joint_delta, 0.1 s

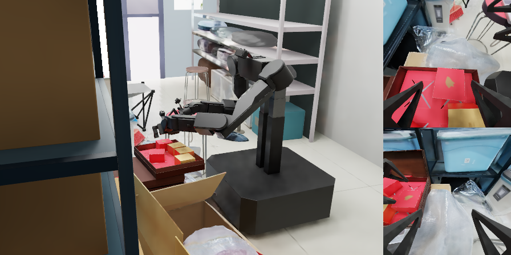R joints 13 18 -13 -109 -22 6 32, 388 -337 111, 92 1 -39, 0 -100 -2, 99. L joints 51 2 -61 52 39 -36 -40, 486 -172 86, 9 -69 -71, -99 -14 1, 99. Camera 989 1685 829, -32 -88 -34, -94 34 0

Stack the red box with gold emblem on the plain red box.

L519519482453494459526501
